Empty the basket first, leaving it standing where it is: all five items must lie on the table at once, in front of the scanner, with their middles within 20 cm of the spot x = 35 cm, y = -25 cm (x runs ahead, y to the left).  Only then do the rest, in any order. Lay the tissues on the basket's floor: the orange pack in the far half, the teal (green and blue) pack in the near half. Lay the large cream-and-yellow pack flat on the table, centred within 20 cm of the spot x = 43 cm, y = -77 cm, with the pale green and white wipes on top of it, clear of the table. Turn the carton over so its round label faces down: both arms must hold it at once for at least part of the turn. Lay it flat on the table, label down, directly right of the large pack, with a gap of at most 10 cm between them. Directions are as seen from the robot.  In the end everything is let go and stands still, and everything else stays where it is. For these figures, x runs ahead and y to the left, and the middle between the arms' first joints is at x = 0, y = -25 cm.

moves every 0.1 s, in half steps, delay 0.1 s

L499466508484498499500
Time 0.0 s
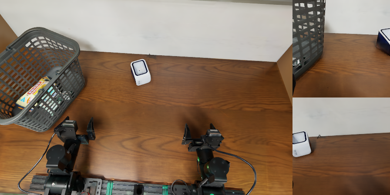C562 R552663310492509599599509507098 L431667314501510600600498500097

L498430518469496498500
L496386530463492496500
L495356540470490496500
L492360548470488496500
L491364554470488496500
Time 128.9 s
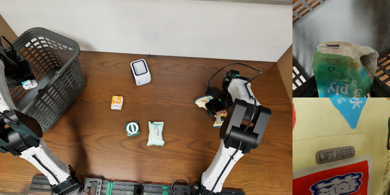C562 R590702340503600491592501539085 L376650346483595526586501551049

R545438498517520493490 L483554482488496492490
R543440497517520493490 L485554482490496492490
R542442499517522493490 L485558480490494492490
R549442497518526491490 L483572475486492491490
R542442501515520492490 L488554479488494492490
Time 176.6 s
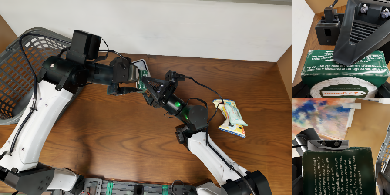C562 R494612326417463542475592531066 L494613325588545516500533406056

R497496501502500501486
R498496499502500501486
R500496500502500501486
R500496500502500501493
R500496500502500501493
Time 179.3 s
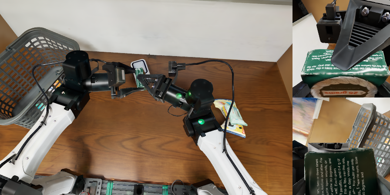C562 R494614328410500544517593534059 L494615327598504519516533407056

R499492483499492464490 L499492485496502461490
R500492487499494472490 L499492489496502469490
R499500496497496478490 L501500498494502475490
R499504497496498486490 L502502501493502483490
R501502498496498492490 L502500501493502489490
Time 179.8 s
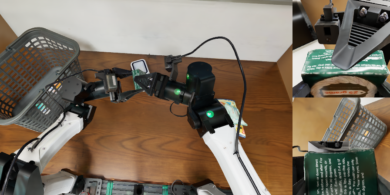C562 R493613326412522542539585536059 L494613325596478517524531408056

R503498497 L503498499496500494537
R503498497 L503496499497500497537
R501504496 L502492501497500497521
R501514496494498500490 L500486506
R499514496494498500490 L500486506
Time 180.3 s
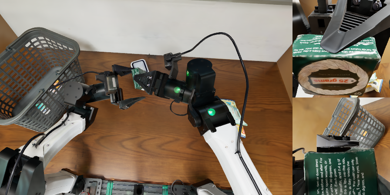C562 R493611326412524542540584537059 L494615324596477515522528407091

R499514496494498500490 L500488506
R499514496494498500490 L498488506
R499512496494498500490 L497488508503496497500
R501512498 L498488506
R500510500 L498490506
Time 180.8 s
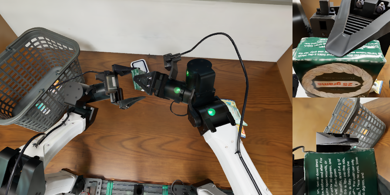C562 R493611326412524541540584537059 L495615324596476516522527406091

R502510501 L499490504
R502510501 L499492502
R502506501 L500494500
hold
hold
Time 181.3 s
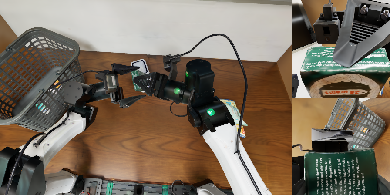C562 R493613325412525540540585535059 L494614325595475517523528407091

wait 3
R528488503504502499490 L487506500
R555478506507504498490 L472512501500498500500
R566466503511502499490 L468520500
R570464500517502493490 L465532505492498504500
R571462496520504485490 L465542503488500504500
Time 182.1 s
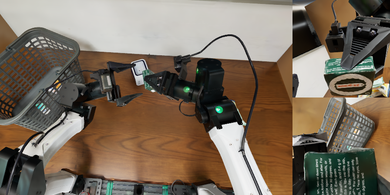C562 R503616328415529543543586527059 L491611325594472517526533409091

R574466499523506480490 L465544503488498504500
R551464498527502484490 L476544503485500506500
R550474502527500484490 L477542507485498506500
R556488504521502482490 L473536510488496504500
R570496511520504479490 L468536515489492503500
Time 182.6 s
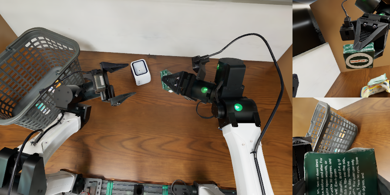C562 R518618329421537549553581524059 L486613327594473521530532410091

R549490510518500483490 L476534509489494503500
R550496514518500483490 L477534511487494502500
R556506514515500482490 L474532515487492502500
R568512516513504479490 L468532519487490502500
R550504514515500482490 L473532516487492502500
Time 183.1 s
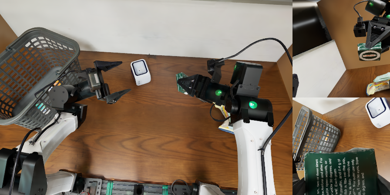C562 R532623331429545554563575520059 L481613330592473527535532412091

R550502514515498480490 L473532516487490502500
R558508515513500479490 L473532518487490500500
R573514520514502477490 L468530521489486501500
R555508518513500481490 L475530519489488501500
R556508516513500479490 L483530513489492501500
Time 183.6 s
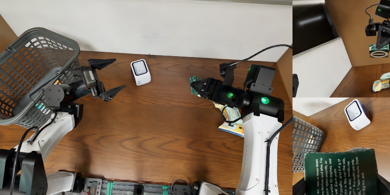C562 R545630333436552557570569516059 L476614334591473533540530414091

R562510516511500478490 L490528505492496499500
R577518517510502476490 L491528503492496499500
R558512517509500480490 L491528503491496501500
R558512515508500477490 L492528506491496501500
R565512515508500477490 L495520503494498500500
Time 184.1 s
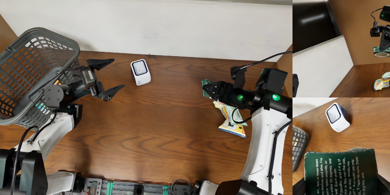C562 R557636334443557559577563513059 L475616334590474535542528414091

R579518516508502475490 L497512501
R561514514507500479490 L498506499
R561514512505498478490
R565514513505498478490
R582520514506500477490
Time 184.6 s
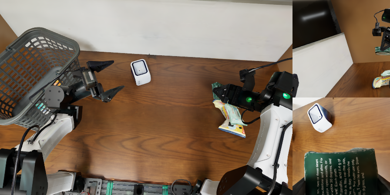C562 R570642335451563560583555509058 L474618335590475536543526413091

R563516513504500480490
R563514513504498480490
R568514512505498478490
R582522513503500478490
R564518511503498480490
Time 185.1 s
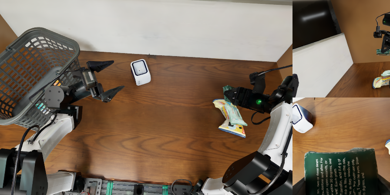C562 R584649336458568560587548506058 L474617335590474536543527414091

R566516511503498480490
R571516513503498478490
R584522513504500476490
R568518512503498480490
R566518511503498480490
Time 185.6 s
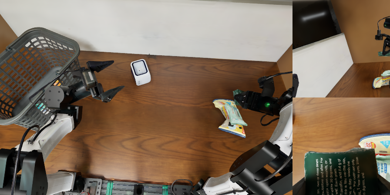C562 R598656336466573559591541502058 L474617335590474536543527414091

R574518512503496478490
R585524511501498477490
R570520511501498479490
R568522510501498479490
R572522511501498477490
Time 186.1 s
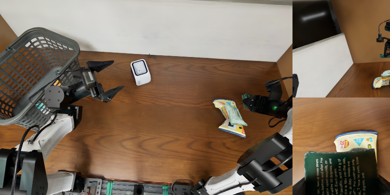C562 R610663336473577557594533500058 L474617335590474536543527414091

R585530511499498477490
R567526508500498481490
R566530509498498480490
R568534510499498478490
R579544509497498478490
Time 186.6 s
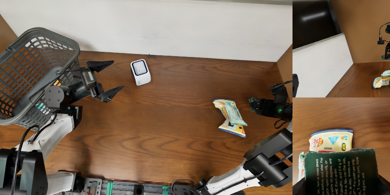C562 R623671336481581556597524499058 L474617335590474536543527414091

R563536506497498482490
R554542508496498482490
R551548511496498480490
R549564510494498479490
R535560503492498487490
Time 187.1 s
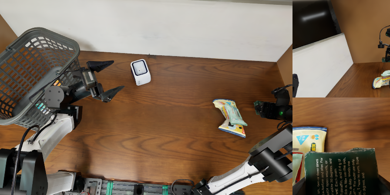C562 R634680337490583555599513498058 L474617335590474536543527414091

R516574497487500489490
R507582498487500489490
R501586498486500491490
R496584499485500493490
R493560502489498496490
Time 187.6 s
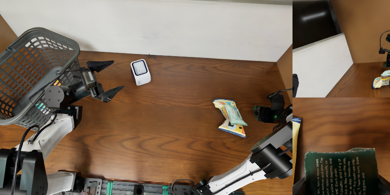C562 R639693336499586551600504495058 L474618335590474536543527414091

R490548505492496497490
R491540508
R491542508
R487544506
R487540506
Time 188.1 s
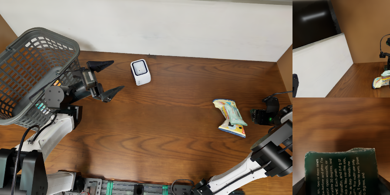C562 R639700336500587548600502495058 L474618335590474536543527414091

R487536506
R489534509
R489534509
R489532509
R487526506
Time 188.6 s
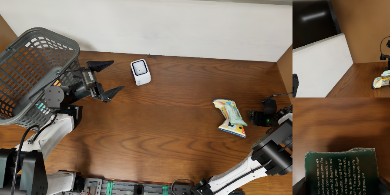C562 R639704336500588548600502495058 L474618335590474536543527414091

R487522506
R489518509
R489516509
R491516509
R489516509
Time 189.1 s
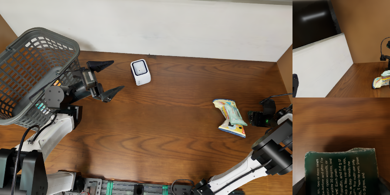C562 R639705336500588548600503495058 L474618335590474536543527414091

R491514508
R495508503
hold
hold
hold
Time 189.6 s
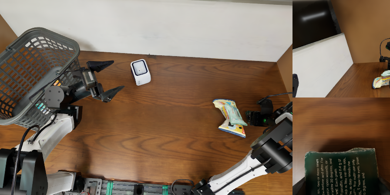C562 R637707337499588547600503497058 L474618335590474536543527414091

hold
R500500500500502500536
R500500500500502500536
R500500500500502500522
hold
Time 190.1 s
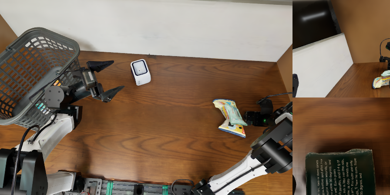C562 R638707337499588547600502497092 L474618335590474536543527414091

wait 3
R499480497
R499462496
R501446492
R508426496
R513394500504500493500
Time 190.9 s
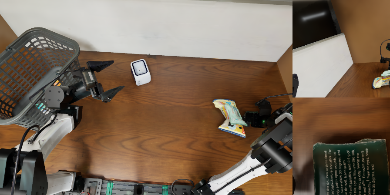C562 R635708334495590543600507496093 L474618335590474536543527414091

R516368503505498491500
R513342504503498491500
R504326501501496492500
R497322497498496493500
R492324497497494491500
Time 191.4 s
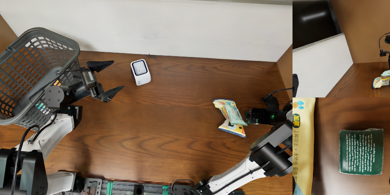C562 R631690330487593535599515495093 L474618335590474536543527414091

R488330498496494492500
R485334495496492492500
R497384501501494490500
R510448508503496491500
R509496505
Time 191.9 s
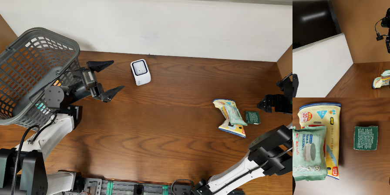C562 R626661328486594530599516497093 L474618335590474536543527414091

R506502502
R504494501
R504490501
R503490503
R503494503
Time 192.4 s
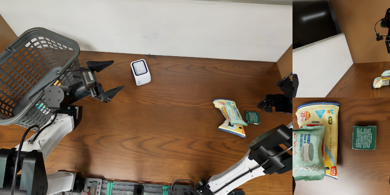C562 R627661329487595529599515497093 L474618335590474536543527414091

hold
hold
hold
hold
hold
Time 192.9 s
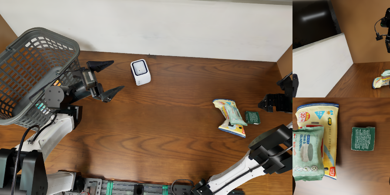C562 R628660329487595529599514498093 L474618335590474536543527414091

hold
hold
hold
hold
hold
